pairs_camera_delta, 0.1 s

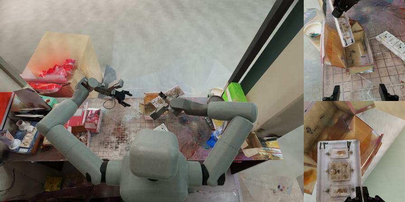R 63 -36 1187, -26 -26 93, -63 -69 -37, 2. L -145 -6 1170, 79 36 50, -9 87 -48, 69. Camera 1182, 0 -51 -86

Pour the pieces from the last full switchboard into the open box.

R: position x=-8 y=+4 z=-5 rotation rx=+6.2 ry=-3.4 rz=-6.8 grip=-2 | L: position x=+0 y=+0 z=+0 rotation rx=+0.1 ry=+0.0 rz=+0.0 grip=+1
